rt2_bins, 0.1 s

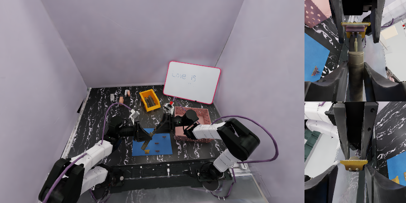R 197 20 202, -9 99 7, 63 11 -77, 45. L 168 63 181, 7 -99 -8, -61 -11 78, 22. Camera -124 68 826, 64 -4 -76, -5 -100 1

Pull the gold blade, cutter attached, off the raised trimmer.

0 128 128 128 128 128 128 124 128 128 128 128 128 128 254
